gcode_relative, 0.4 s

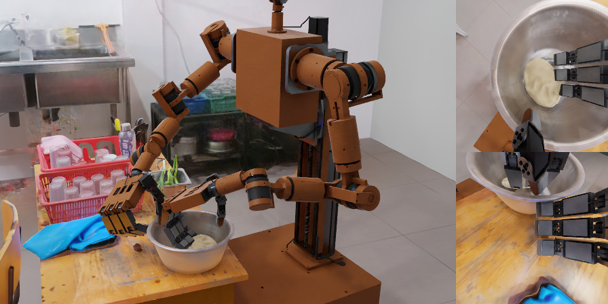R 545 102 92, -65 15 -74, -73 14 67, 13, tips -142 -55 126, -113 -77 120, -89 -101 115, -69 -127 103. L 392 200 98, -44 36 -82, 88 -1 -48, 65, tips -134 55 132, -168 137 121, -134 157 126, -106 179 117. Base. Camera 1067 1568 913, -45 -83 -34, -88 48 0

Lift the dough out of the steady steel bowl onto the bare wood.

T1 G91 G1 X0.0 Y0.0 Z0.0 A0.0 B0.0 C0.0 S11.6
T2 G91 G1 X-16.1 Y20.0 Z25.3 A-1.0 B0.2 C2.7 S64.7
T2 M100 (index) 0.9 -0.8 0.5
T2 M100 (middle) -0.9 0.8 -0.5
M100 (base) 0.0 0.0 -0.1
